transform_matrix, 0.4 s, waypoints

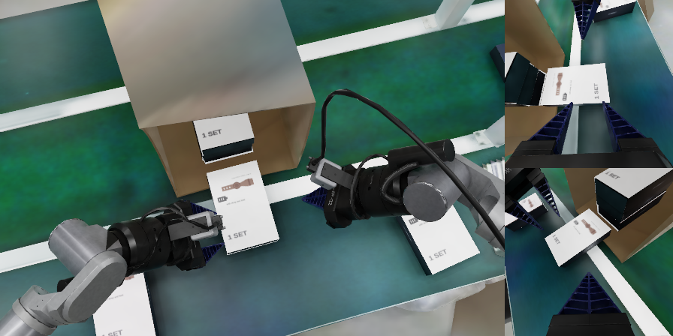R 369 -179 76, 28 64 -71, 84 -52 -14, 0. L 356 7 75, 11 -71 -70, -99 -1 -14, 59. Camera 183 -20 984, 29 -8 -95, -25 -97 0
right matrix: 0.459 0.842 0.282 0.369 0.560 -0.521 0.645 -0.179 0.690 -0.138 -0.711 0.076; gripper: 0.000
left matrix: -0.090 -0.990 0.105 0.356 -0.706 -0.012 -0.709 0.007 0.703 -0.138 -0.698 0.075; gripper: 0.059

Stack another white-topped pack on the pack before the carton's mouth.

right matrix: 0.534 0.805 0.258 0.355 0.559 -0.566 0.607 -0.228 0.634 -0.180 -0.752 0.078
left matrix: -0.091 -0.990 0.108 0.338 -0.702 -0.013 -0.712 -0.023 0.707 -0.141 -0.693 0.078; gripper: 0.060
